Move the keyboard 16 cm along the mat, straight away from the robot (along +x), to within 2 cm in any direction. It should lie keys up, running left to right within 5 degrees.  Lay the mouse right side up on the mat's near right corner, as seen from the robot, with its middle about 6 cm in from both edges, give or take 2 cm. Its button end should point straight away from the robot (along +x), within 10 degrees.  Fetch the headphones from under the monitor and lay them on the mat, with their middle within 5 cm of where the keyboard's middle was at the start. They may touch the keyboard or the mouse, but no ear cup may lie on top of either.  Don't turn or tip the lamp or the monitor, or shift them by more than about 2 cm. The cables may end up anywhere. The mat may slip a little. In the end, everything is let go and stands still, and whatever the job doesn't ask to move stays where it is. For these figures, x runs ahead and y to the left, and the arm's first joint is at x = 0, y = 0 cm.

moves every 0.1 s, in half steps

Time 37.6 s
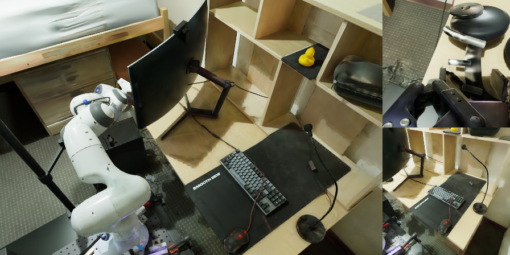C548 R418777544543575551576500436061e403676408

R501496496
R500500494
R500500494
R500500494
R500500494
R500500494
R500500494
R500500494
R500500494
R500500494
R500498494
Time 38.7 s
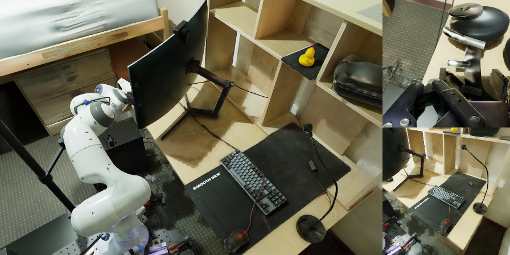C548 R419777544543575550576499435061e403676408

R499498496
R499496496
R497496497
R497496497
hold
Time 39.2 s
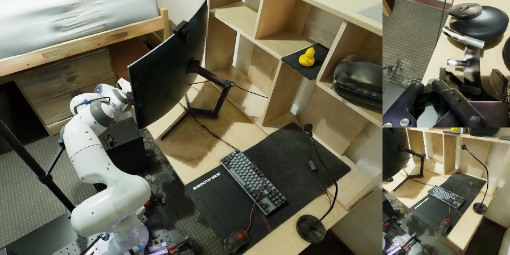C548 R418777544543575550576500435061e403676408

hold
hold
hold
hold
hold
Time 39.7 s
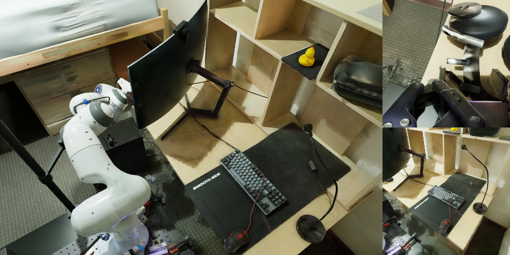C548 R418777543543575550576500435061e402675408

R501500502500500500460
R501500502500500500460
R501500502500500500460
R501500502500500500460
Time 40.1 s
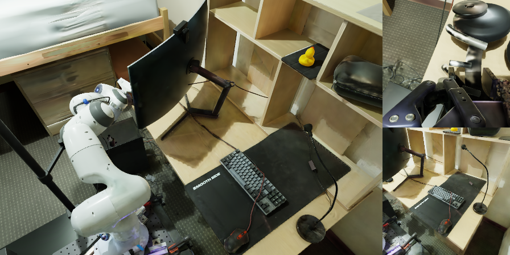C548 R418776543543575550576500435038e402675408

R503500501500500500460
R504502499500500500465
R506506498498500501467
R505510496497500499469
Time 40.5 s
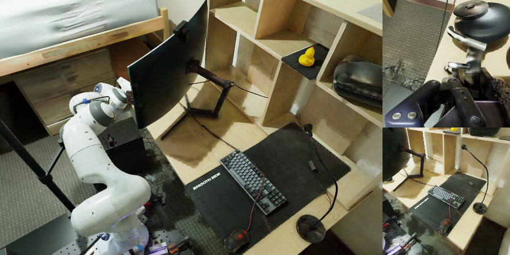C548 R418775544542575551576501435031e403675408

R505510496497500499469e490510497
R505510496497500499469e490510497
R505510496
R505510496
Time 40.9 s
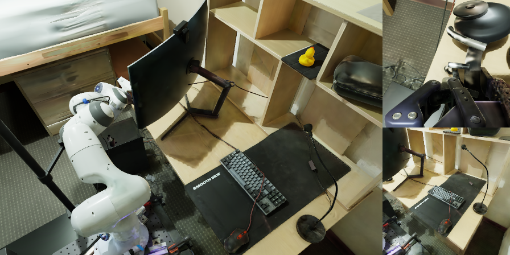C548 R418775544542576550576501435031e402675408

R505510496
R503510497
R504510499
R504510499
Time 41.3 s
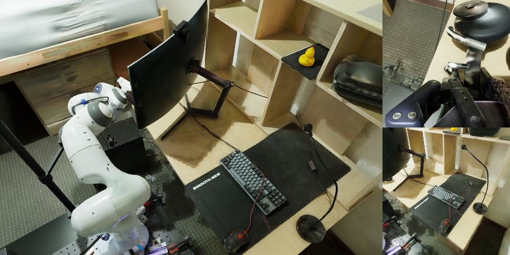C548 R418775544543575550576500435031e401675407

R504510499
R504510499
R504510499
R499490498
R495468498
R489444498
R484422497
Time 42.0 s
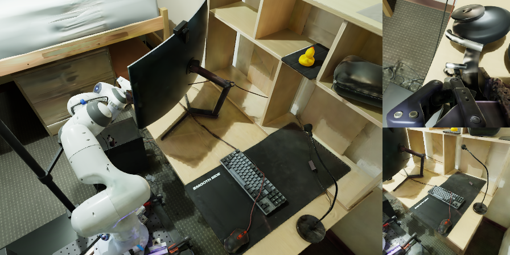C548 R418773544543575551577499436025e401675407

R483430495499502503473
R486440496499502503479
R491452499501502502479
R494460500501502502479
